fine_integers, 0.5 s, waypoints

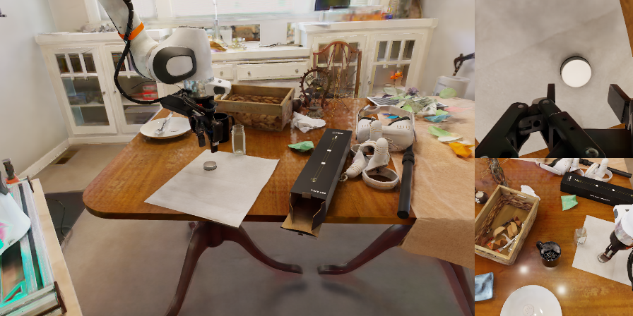R 550 57 77, 3 -1 -100, -10 100 -1, 58. Camera 135 -682 470, 51 72 -46, 80 -60 -4
55014,5679,7653,-1534,31064,-145,5833

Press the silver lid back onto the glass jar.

55000,5811,4428,-1687,31085,36,5826
